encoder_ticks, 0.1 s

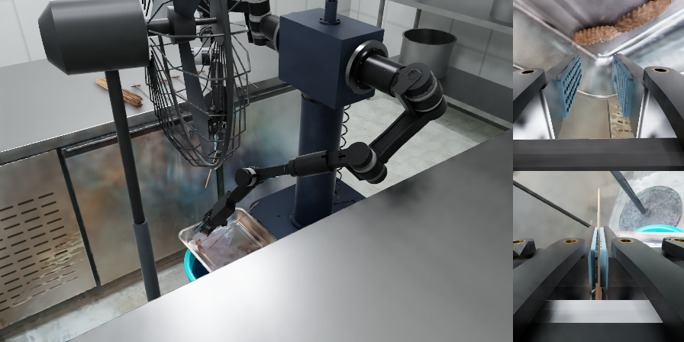R joints -9 29 -120 82 33 50, 417 -30 742, 40 68 -61, 31 -73 -61, 1. L joints 43 100 -38 154 -29 -40, 503 -71 376, 52 -37 -77, 61 79 3, 28. Camera 1024 1099 1522, -46 -69 -56, -83 56 0
1943,2376,680,2981,2421,2621,1,2533,3191,1612,3800,1722,1591,28

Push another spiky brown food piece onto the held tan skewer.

1943,2376,680,2981,2421,2621,0,2535,3196,1620,3802,1725,1591,29
